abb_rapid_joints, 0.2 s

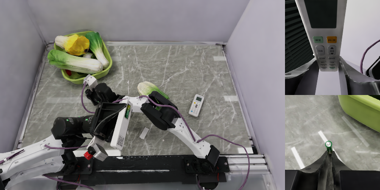R joints 57 149 104 25 0 2, 365 267 24, 51 79 -34, 83 -55 -3, 9. L joints -57 44 21 61 37 64, 86 46 402, -15 -85 50, -9 -49 -87, 35. Camera -186 11 961, 51 -3 -86, -2 -100 3
T_ROB_R: MoveAbsJ [56.9,148.5,103.5,24.7,-0.1,2.4], vmax, fine, tool0;
T_ROB_R: g_MoveTo 9.0;
T_ROB_L: MoveAbsJ [-56.7,44.0,21.3,61.2,37.4,63.7], vmax, fine, tool0;
T_ROB_L: g_MoveTo 35.1;

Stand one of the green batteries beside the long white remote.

T_ROB_R: MoveAbsJ [56.3,149.3,103.6,25.3,-1.6,2.5], vmax, fine, tool0;
T_ROB_R: g_MoveTo 2.3;
T_ROB_L: MoveAbsJ [-56.7,44.8,21.2,61.9,37.4,63.5], vmax, fine, tool0;
T_ROB_L: g_MoveTo 0.0;
